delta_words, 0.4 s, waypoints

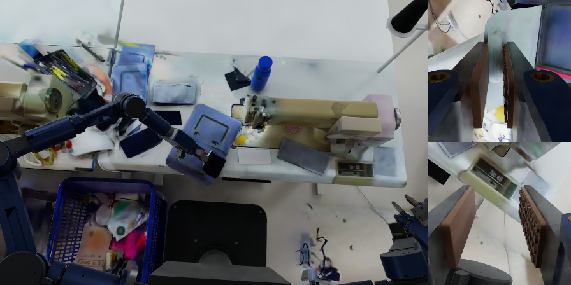R 527 859 57, 3 84 55, 82 -33 46, 30. L -36 1060 231, 58 77 -28, -68 64 35, 9. Camera 1174, 0 97 26, 100 0 0

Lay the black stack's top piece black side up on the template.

R right 0 open 1 L left 59 down 51 away 30 tipaway 0 close 6
